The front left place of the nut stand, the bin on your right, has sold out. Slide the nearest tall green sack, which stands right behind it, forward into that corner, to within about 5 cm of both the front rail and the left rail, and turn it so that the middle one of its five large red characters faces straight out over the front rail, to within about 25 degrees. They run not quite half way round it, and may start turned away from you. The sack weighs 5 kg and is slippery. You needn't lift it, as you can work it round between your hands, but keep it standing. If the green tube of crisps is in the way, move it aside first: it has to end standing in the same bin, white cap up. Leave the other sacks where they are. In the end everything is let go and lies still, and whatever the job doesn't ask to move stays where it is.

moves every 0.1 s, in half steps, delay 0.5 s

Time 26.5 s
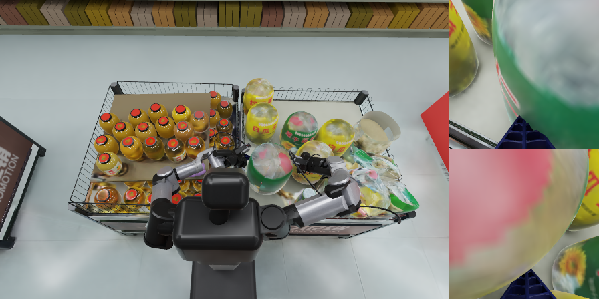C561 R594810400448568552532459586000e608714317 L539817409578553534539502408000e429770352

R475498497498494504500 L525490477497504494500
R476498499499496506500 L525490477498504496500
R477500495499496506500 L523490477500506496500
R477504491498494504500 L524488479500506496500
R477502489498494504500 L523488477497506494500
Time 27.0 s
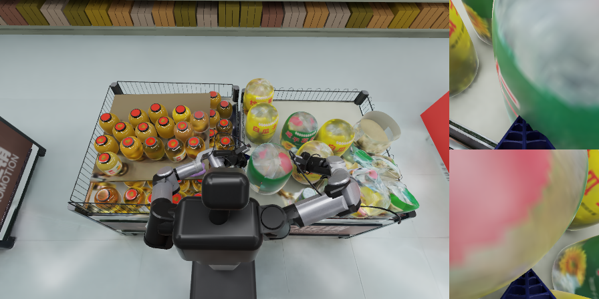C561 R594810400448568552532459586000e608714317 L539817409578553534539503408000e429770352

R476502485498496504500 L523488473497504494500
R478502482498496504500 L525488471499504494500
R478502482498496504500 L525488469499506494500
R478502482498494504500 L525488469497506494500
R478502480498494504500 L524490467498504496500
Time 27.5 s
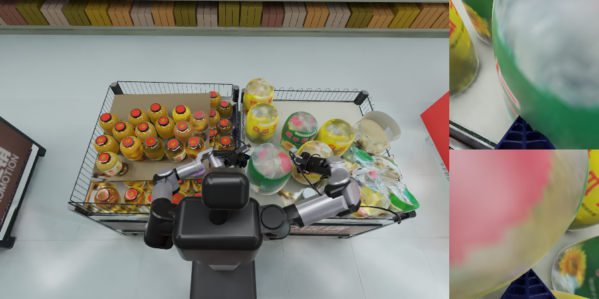C561 R594810400448568552532459586000e608714317 L539817409578553534539503408000e429770352

R478500480497496506500 L524490465498504496500
R480500480497496506500 L526488465497506494500
R480500480496496504500 L526488465498508496500
R480500480495496505500 L526490463498508496500
R480500484495496505500 L526490465498508496500
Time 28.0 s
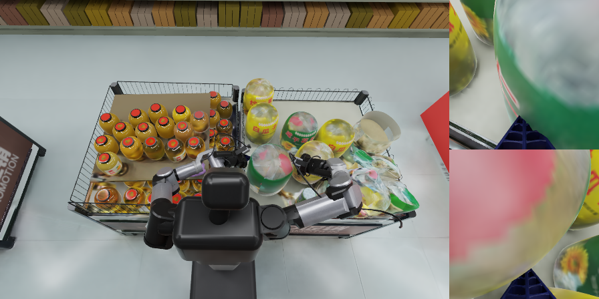C561 R594810397448568552531459585000e609714314 L540817407578553534539502408000e428770352

R480500484495496505500 L526490465498506498500
R480500482495496507500 L526490463496508498500
R480498480495496507500 L526490461496508498500
R480498480495496505500 L526490461496508496500
R480498482495496505500 L526490461498508498500
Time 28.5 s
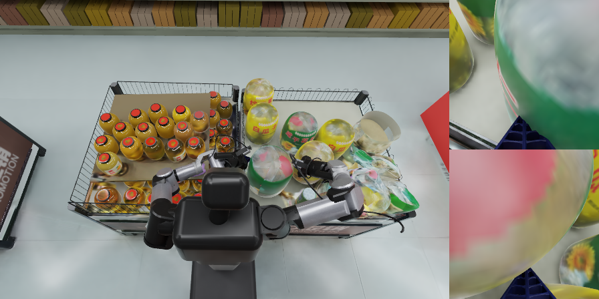C561 R595810394448569551532461586000e610713312 L540817405577553534538503408000e428771351

R480498484495498507500 L526490463498508498500
R480498484495498507500 L526490463498508498500
R480498482495496505500 L526490461496508496500
R480498482495496505500 L526490461496508496500
R480498482495496507500 L525490459496508498500
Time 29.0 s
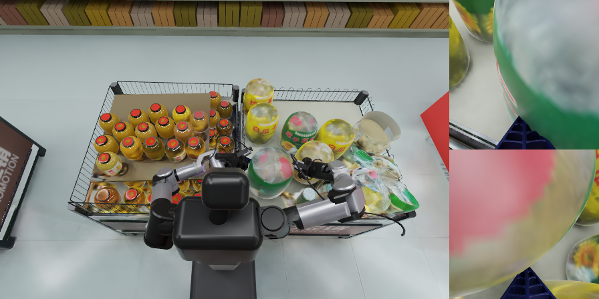C561 R595810390448570548532464587000e610713310 L540817402577556532537502407000e428771352

R480498482493496507500 L525490459496508498500
R482500482493496505500 L527490459498508498500
R482498484495496505500 L527490459498508496500
R482498482495498507500 L527490459496510496500
R482498482495498507500 L527490459496510496500
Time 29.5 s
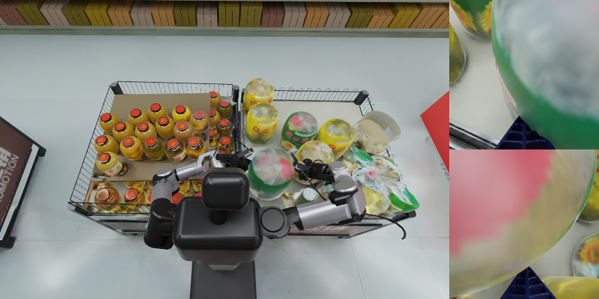C561 R595810388448571547533467588000e610712309 L540817400576557531536503407000e428770352

R482498482495496505500 L525490459496508498500
R482498482495496505500 L525490459496508498500
R482498482493498505500 L525490459496508498500
R482498484493498507500 L525490459496508496500
R482498484495496507500 L527490457496508496500
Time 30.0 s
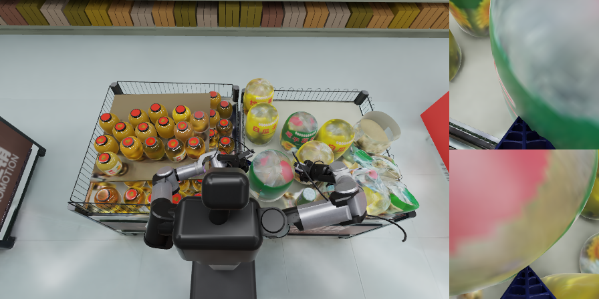C561 R595810385447573544534470589000e611712308 L541816398575559529534503406000e428770352

R482498482495498505500 L527492457496508496500
R482498482495498505500 L527492457496510498500
R482498484495498507500 L527492457496510498500
R482498484495496507500 L527490455496508496500
R484498482493496505500 L527490453496508496500
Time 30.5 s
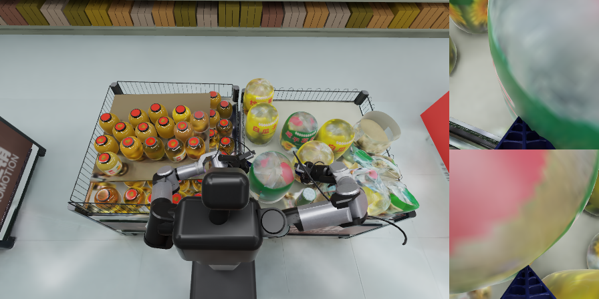C561 R595810382447574541534474590000e611712306 L541816395574562528533503406000e429769353

R484498482493498505500 L529490452496510496500
R484498484495498505500 L529490454496510496500
R482498484495498505500 L527492455496510496500
R484498484495498507500 L527492453496508498500
R484498482495498507500 L527492453494508499500
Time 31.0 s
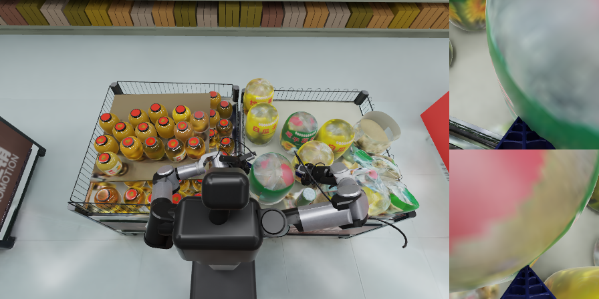C561 R596810379446575539535478591000e611712304 L541816393573564526532503405000e429768353

R484498482493498505500 L529490452496510496500
R484498484493498505500 L529490452496510496500
R482498484495498507500 L527490453496510496500
R482496488497498506500 L527490457496508496500
R482496488495498505500 L527490455494508497500
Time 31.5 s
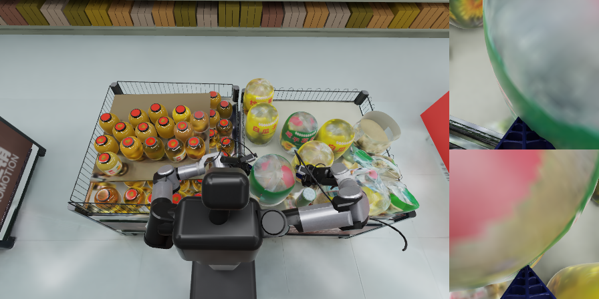C561 R596811376446576537535481592000e611712303 L541817390571566525530503405000e430768354

R482498486495496505500 L527490455496510496500
R482498488496496504500 L527490457495510495500
R482498488495498507500 L527490457495508495500
R482498488495498507500 L527490457493508495500
R482498488495498505500 L527490455496510496500
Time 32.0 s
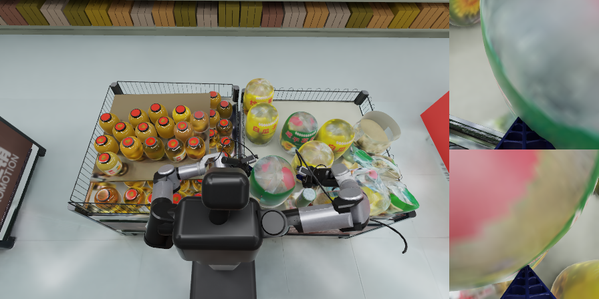C561 R596811373446577534536484592000e612712302 L541817388570567523529503404000e430768354

R483498490496498504500 L527490459496508496500
R483496492498498504500 L526490463495508495500
R483496496499498506500 L524492467495508495500
R484496498499498506500 L523492469495506493500
R486496500 L521492471495506493500
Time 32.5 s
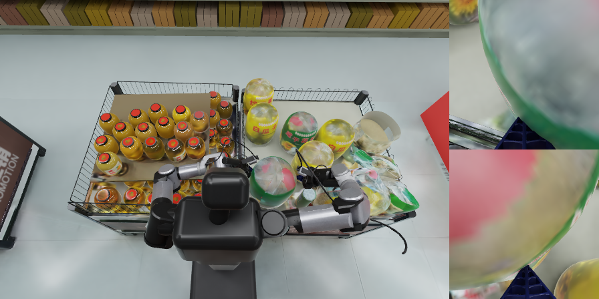C561 R596811372446578533536487592000e612712301 L541817386570568522528503404000e430767354

R486496500 L519492474495506495500
R488496501 L517494476495506495500
R488496501 L516494478495506495500
R490496501 L514494480495504495500
R490496503 L514494480498504496500
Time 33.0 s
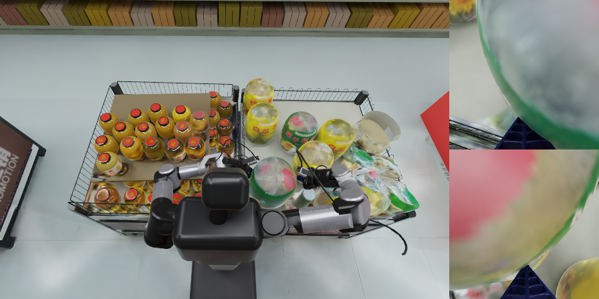C561 R597811371446577532536487592000e612712301 L541817386570568521527503404000e431767354

R490496503 L514494480498504496500
R490496501 L514494480498504496500
R490496501 L514494480498504496500
R490496501 L514494480498504496500
R490496501 L514494480498504496500
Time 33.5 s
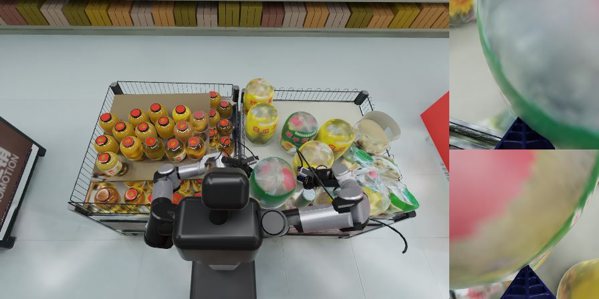C561 R597811371445577532536488593000e612712302 L541817386571568520526502403000e430767354

R490496501 L514494480498504496500
R490496501 L514494480498504496500
R490496501 L514494480498504496500
R490496501 L514494480498504496500
R490496501 L514494480498504496500
R490496501 L514494480498504496500
R490496501 L514494480498504496500
R490496501 L514494480498504496500
R494496501 L507496487498504496500
R500496502 L497498494498504496500
R504498502 L490500497
R508500501 L482502502
R514500502 L481502494498502504500
R516500502 L488498481499504506500
R517502504 L493496473499504506500
R515504504498502500500 L491498471499504506500
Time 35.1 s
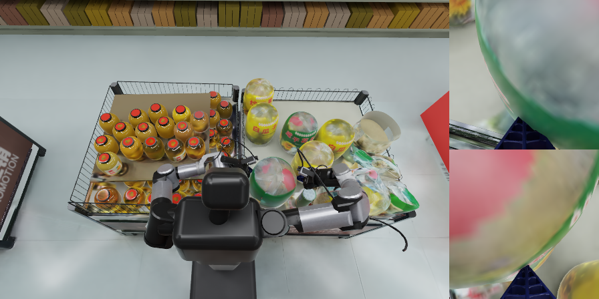C561 R597811371444577531535488593000e611712303 L541817385572567518524501403000e429767354

R513506507496502498500 L493498473499504506500
R511508509496504498500 L493500475499504506500
R507508511496504500500 L495500472499504506500
R507508509494504501500 L495500472499504506500
R505508511494504501500 L497498472501504506500
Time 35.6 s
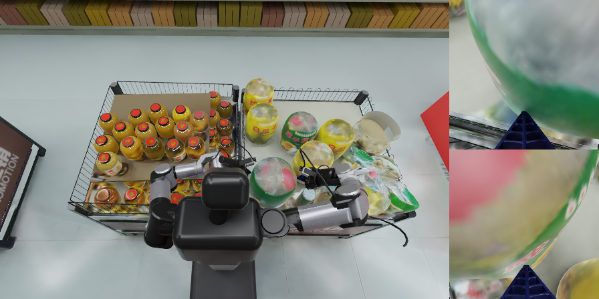C561 R599811371443576530535489593000e611712306 L537817381569570516522500402000e427766355

R505508511496504500500 L497498472501504506500
R505508511496504500500 L499498470498504504500
R505506511496504500500 L500498470498504504500
R503506512496504500500 L500498470499504506500
R501506510496504500500 L502498470500504504500
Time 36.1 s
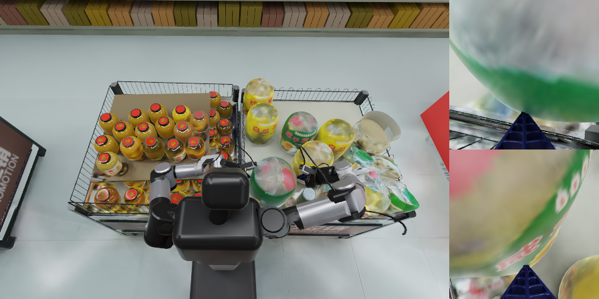C561 R600813373443578528536493593000e610713311 L535817375566574513519500402000e427765355

R499504510496504500500 L502498470500504504500
R497504508 L502500470498504504500
R499502506 L504498481
R498500504 L502500484500502502500
R498500504498502500500 L502500480500502504500
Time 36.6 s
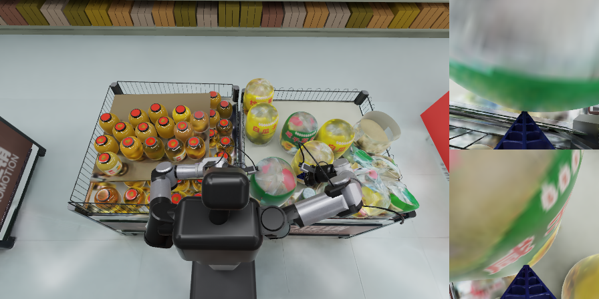C561 R600815375443578525538498592000e609714316 L534817368562578511516500401000e428764356

R498500504 L504498479
R500498504 L504498483498502502500
R500498502 L504500483
R500498504 L504500481500502502500
R500500504 L502500484
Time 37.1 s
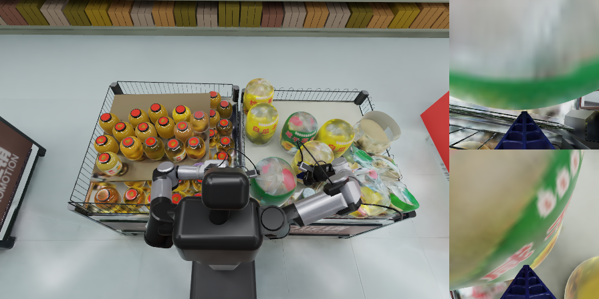C561 R598816375443579524539500592000e608714318 L535817363560580509514501401000e429764356

R500500504 L505498487
L505498489498502502500
R502498502 L505498489
R500498502 L505498491
L505500491
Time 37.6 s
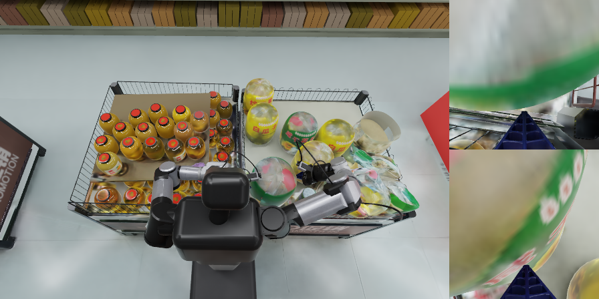C561 R597816375443579523539501592000e608714318 L535817358558581508513500401000e431764356

R498498502 L505500493
L506498497
R496500500 L508498499
R496500498 L508498499
R496500498 L508500499500500502500
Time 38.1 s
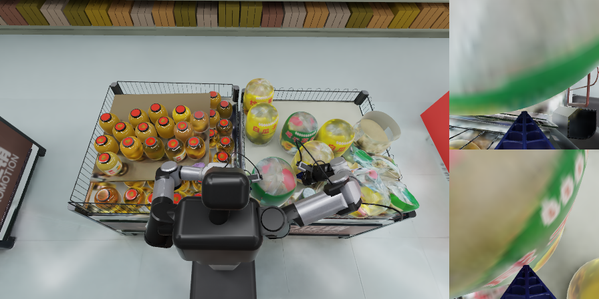C561 R597816375443579524539500592000e608714317 L536817356557582507513500401000e433764356

R494498499 L506500499
R494500499 L506498499
R492500499 L508498499
R492500499 L510496499
R492498497 L512496501
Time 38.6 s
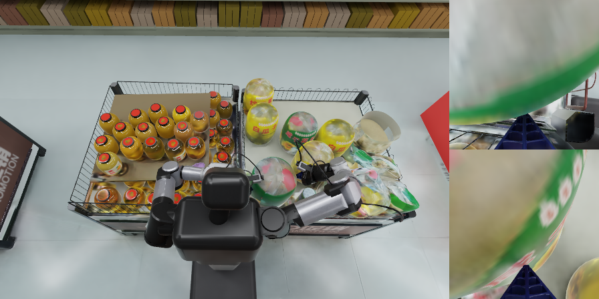C561 R597816376444579524540500592000e608713317 L537816356558581507512500401000e434764356

R490498497 L516494500
R490498497 L514494500
R490500497 L514492500e503490506
R490500497 L514492500e503490506
R490500497 L514490500
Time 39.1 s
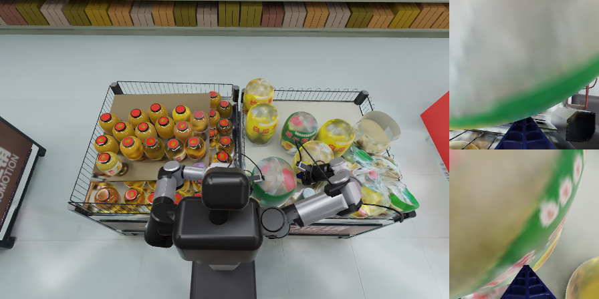C561 R597816376444579525540500592000e608713317 L538817356556583507512500401000e436763357

R490500497 L514490500
R490498497 L514490500
R490498497 L514490500
R490500497 L514490500
R490500497 L514490500
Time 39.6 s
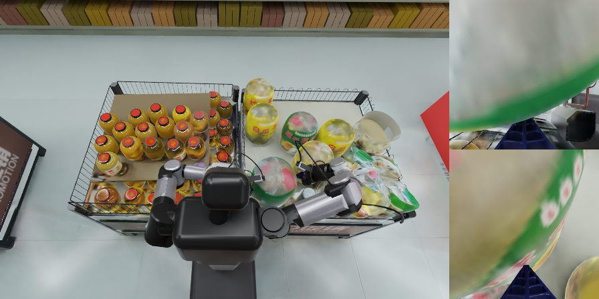C561 R597816376445579525540499592000e608713316 L538817356555583507512500401000e437762357

R490498497 L514490500
R490498497 L514490500
R490500497 L514490500
R490500497 L514490500
R479500494 L514490500
R471500491 L516490500
R472498487 L515490504
R472500485498498504500 L513490509
R474500481497496506500 L512488515501502494500
R475500479497496506500 L511488521501500494500
R475500475497496506500 L511488525501498494500
R475500475495496507500 L511486521
R475498477495494507500 L512484519
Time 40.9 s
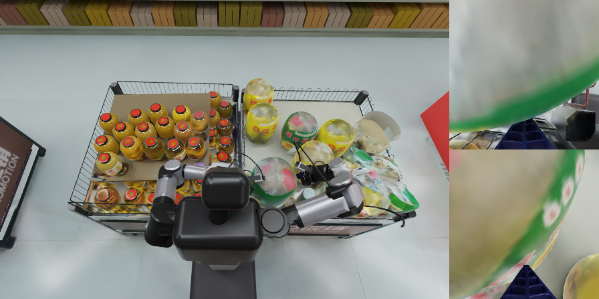C561 R597816375447580527542497591000e609712314 L538818356555584507512500401000e437762357

R475498475497494506500 L512486517e501486506
R475498475497496506500 L510486517e499486506
R475500477497496506500 L510486515
R475500477497496506500 L510486515
R475498477495496507500 L510486515
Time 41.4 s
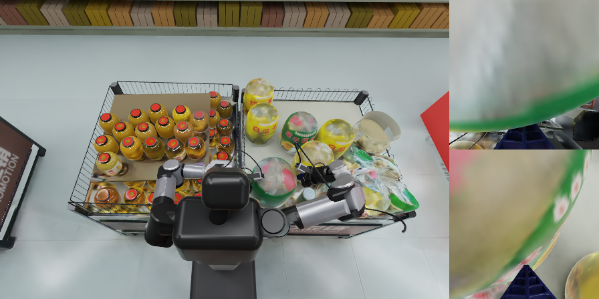C561 R597816374447580528542497591000e610712312 L537818359555583506512499401000e436761358

R475498477495496505500 L512486517
R475498477496496504500 L512486515
R475498479497496506500 L512486515
R475498479497496506500 L512486515
R475498477497496506500 L512486517
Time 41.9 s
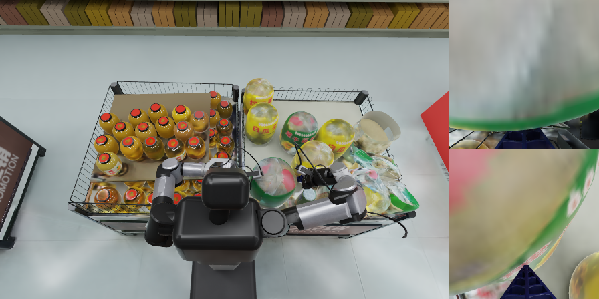C561 R597816371446580528542497591000e610712309 L537817362555583506512499401000e435759359

R475498477497496506500 L514486514
R475498479497496506500 L514484514
R475498479497496506500 L516484514
R475498479496496504500 L516484514503500494500
R475498479496496504500 L516484512503500494500
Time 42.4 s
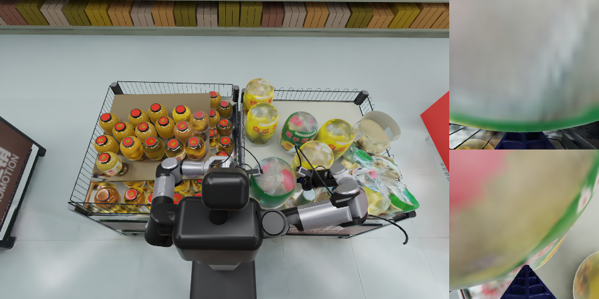C561 R597816368447580527542497591000e611711306 L536817365555583506512499401000e435759359

R474498481497496506500 L518484512501502494500
R474496481497496506500 L518482514
R475496479497496506500 L520482512501500494500
R473496479499496506500 L519482510503500494500
R474496481499496506500 L519482510501500494500
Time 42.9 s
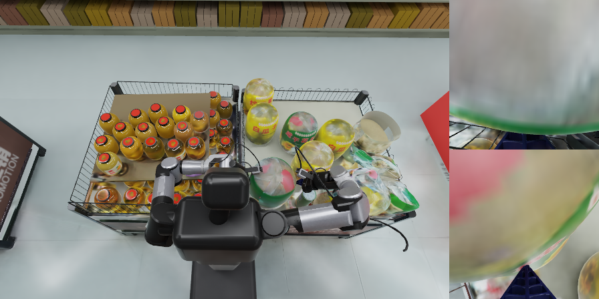C561 R596815365447580527542497591000e612712302 L536817367555584506512500401000e434758359

R474496483496496504500 L521482508501502494500
R474496483496496504500 L523482507501502492500
R474496481499496506500 L523482505501502492500
R474496481499498506500 L523482505501500492500
R474494481499498506500 L525482503501502492500
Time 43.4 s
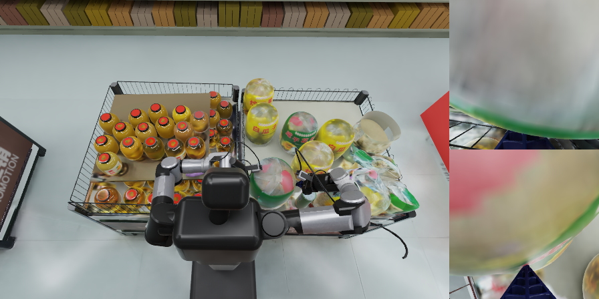C561 R596815363446580527541498591000e612712299 L535817370554584507512500401000e435757359

R474494483499496506500 L525482503501502492500
R474496485498496504500 L525482503499502492500
R474496483496498504500 L525482503499502492500
R472494483499498506500 L525482503501502492500
R474494483499496506500 L527484503501502492500
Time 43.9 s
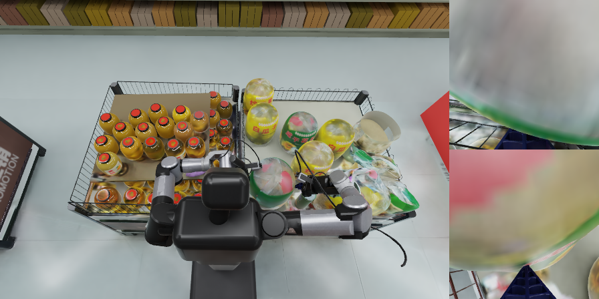C561 R595815360446580526541498591000e613713295 L535817373554584507513501401000e435757360

R474496485498496504500 L526484501499502492500
R474496485 L526482499499502492500
R474494485 L526482499499502494500
R476494485499498506500 L528482499499504494500
R476494487 L528484497499504492500
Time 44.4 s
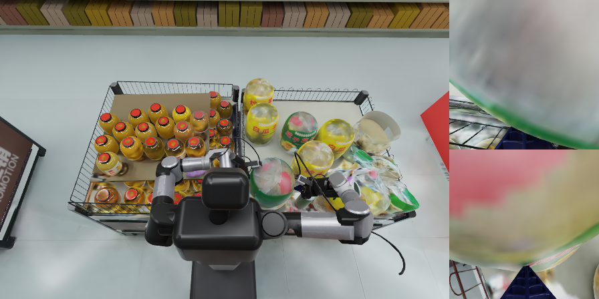C561 R593815357446580526541498591000e613713290 L536817376554584508513501401000e436756360

R476496487 L524488495499502492500
R476496485 L524488495499502494500
R474494485 L524488495499504494500
R476494487 L524488495497504494500
R477496489 L524488495497502494500
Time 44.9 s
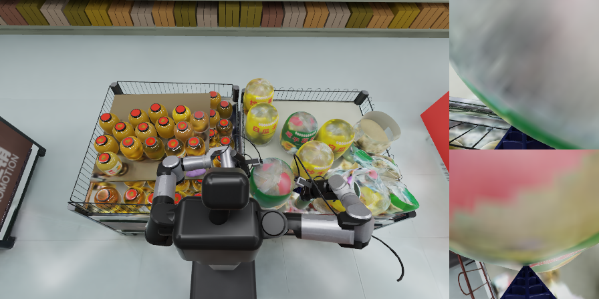C561 R592815354446580526541498591000e613714287 L537816379554584508513501401000e437756360

R477496491 L524488495
R477494491 L524490495499502494500
R477494489 L524490495499504494500
R477494491 L524490495497504494500e511486505
R477496491 L523490493e513486505
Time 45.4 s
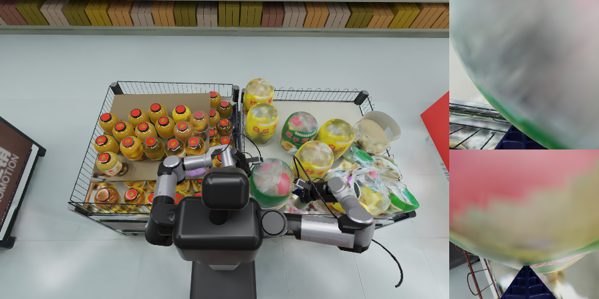C561 R590814351445580525540499591000e612714284 L538816382555583508513501401000e438755360

R477496491 L524488495
R477494491 L524490495
R477494493 L526490495
R477494493 L525490493
R477496495 L525488493
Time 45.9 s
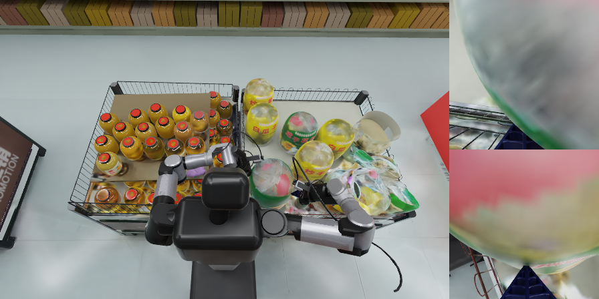C561 R589814349445580525540499591000e612714281 L539816384555583508513501401000e440754360

R477496495 L525488493
R477494493 L525488493
R477494493 L527490491
R479494496 L525490487
R480494498 L525490487e510488503
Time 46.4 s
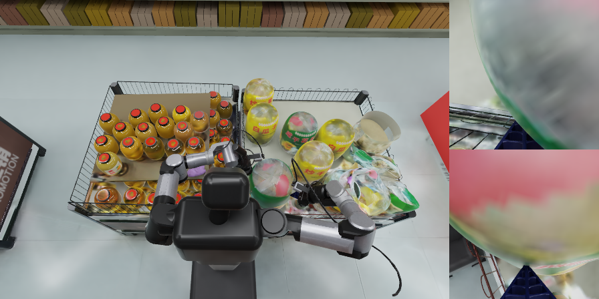C561 R587814347445580525540499591000e611714279 L540816386555583508513501401000e442753361

R480494498 L525490487e510486503
R480494498 L525490487
R484496498 L520492486
R488496499 L516492486
R490498501 L514494486
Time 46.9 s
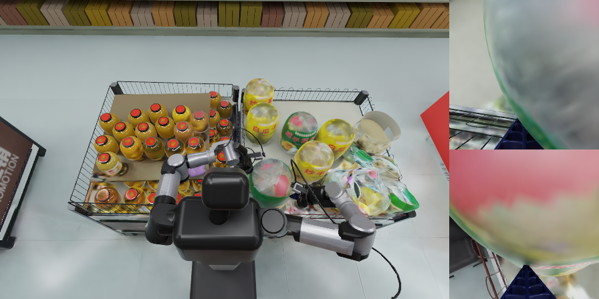C561 R586814345445580525540499592000e611714278 L541816388555583508513501401000e443752361

R492498501 L513494488
R494498501 L511496489
R496498500 L509496491
R498500500 L507496491
R500500500 L505498493
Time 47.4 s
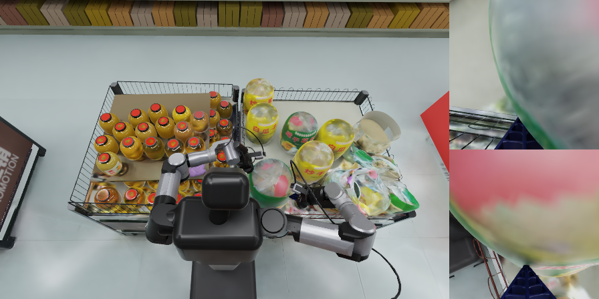C561 R585814345445580525540499592000e611714277 L542815389555583508513501401000e444751361

R502500500 L504498496e498490502
L504500496e498490504
L504500496
R504500502 L504498496
R504500502 L504498496
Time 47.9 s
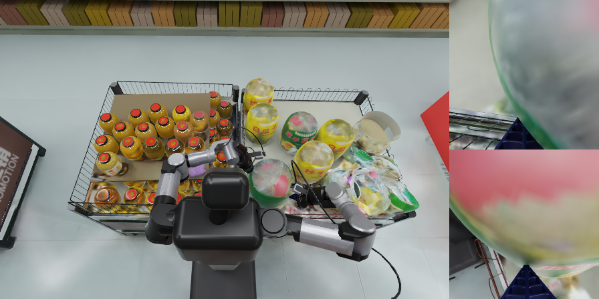C561 R585814344444579524539500592000e611714277 L542815389556582508512501401000e444751361

L504498496
L504498496
L502498496
L502498496
L504500498
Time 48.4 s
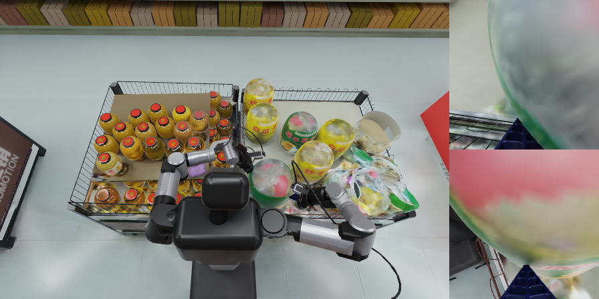C561 R585814344443579524539500592000e611714277 L542815389557582507512500401000e443750362

hold
hold
hold
hold
hold
R510500497 L492500503
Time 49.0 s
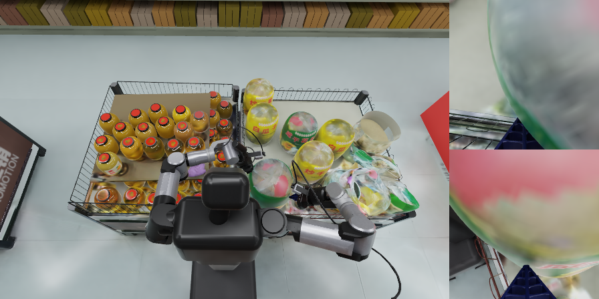C561 R585814344443579524539500592000e611714277 L542815389557582507512500401000e443750362

R519500490 L483500508
R522502501 L478502501
R518502516 L473504495
R517502524 L474504487
R515502522 L474506485
R515502524 L476506485
R513502525 L478506484
R513502525 L478504484
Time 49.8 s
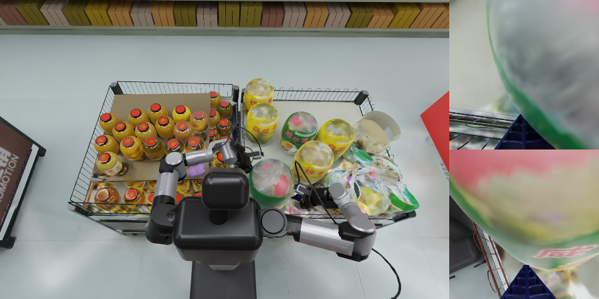C561 R589814344443579525540500592000e611714278 L540815388558581506511499401000e440750362

R513502525 L478504482
R511502525 L478504482
R511502525 L480506480
R509502525 L480506482
R509502525 L482506482
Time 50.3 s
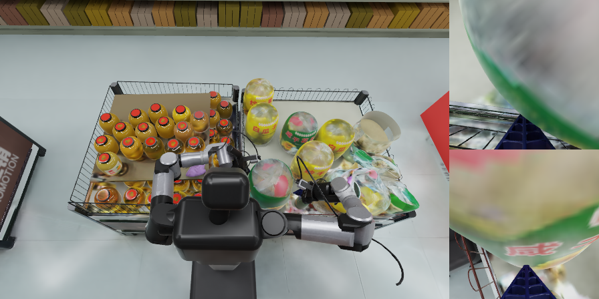C561 R592814351443579525540500592000e613714286 L536815382558581506511499401000e434750362

R509502525 L482506482
R509502525 L484506480
R507504525 L484506480
R505504524 L486504480
R503504512 L487504491
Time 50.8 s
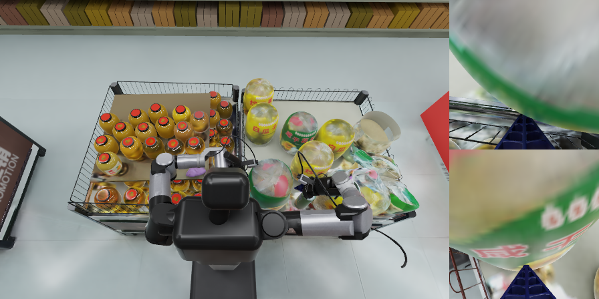C561 R595815358443578525540500592000e612713295 L532815376558581506511499401000e429751361

R503504512 L489504491
R503502522 L488506487
R501502528 L491506479
R499504526 L494506481
R497504525 L496506480
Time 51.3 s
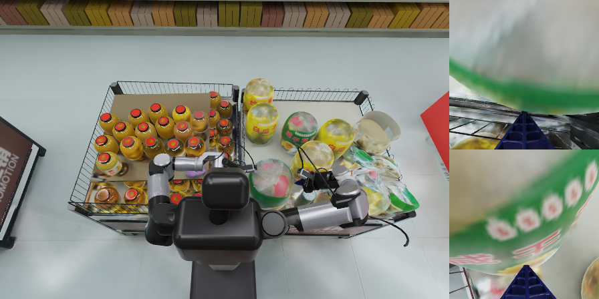C561 R597815365443579525540499592000e611711306 L530816369558581506511499401000e426752361

R497502527 L497504478
R498502516 L497504488
R498502514 L497504490
R496502521 L496506486
R496500517 L497504488
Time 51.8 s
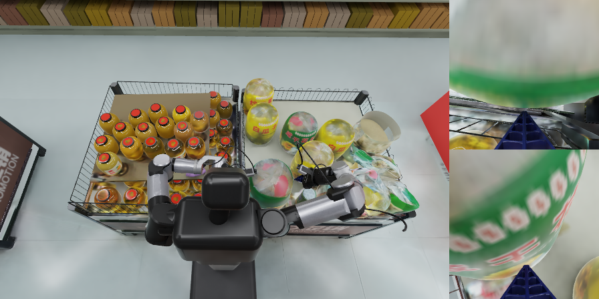C561 R597815371443579525540500592000e609712313 L530816363558581506511499401000e426752360

R495502513 L499504492
R494504515 L499504492
R492502517 L499504488
R494502515 L499506490
R494502515 L501504492
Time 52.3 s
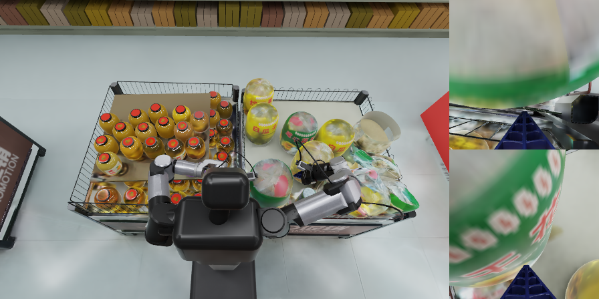C561 R596815377444579525540500592000e608713318 L530816358558581506511499401000e427754360

R491502513 L499504494
R493502511 L498504496
R493502507 L500504498
R491502505 L502504498
R491500505 L500504500
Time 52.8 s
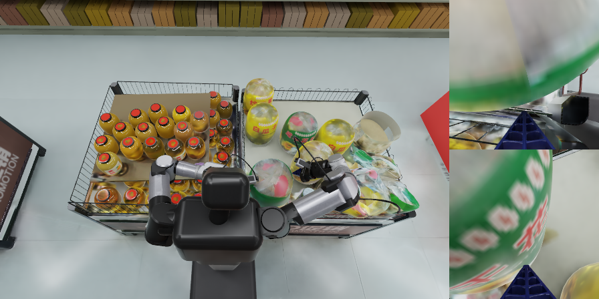C561 R596816380444579525540500592000e606714321 L531816354558581506511499401000e428755360

R489500505 L500504500
R490502503 L500504500
R492502501 L498504502
R494500499 L499502508
R492500499 L501502510
